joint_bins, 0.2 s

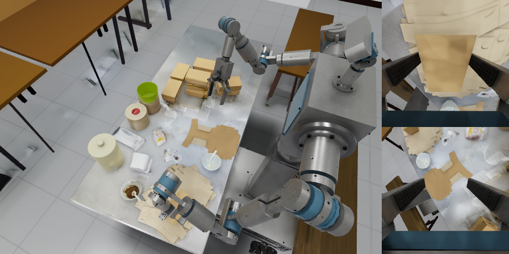R joints 156 -90 -104 -77 49 129 -15, 427 -83 245, -1 40 -92, 84 -49 -22, 92. L joints -107 -80 91 -105 -21 124 -82, 395 465 41, -5 -13 -99, 96 -28 -1, 93. Camera 225 642 1105, 24 -50 -83, -91 -42 0

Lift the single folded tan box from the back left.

128 128 128 128 128 128 128 255 129 128 127 128 127 127 129 240
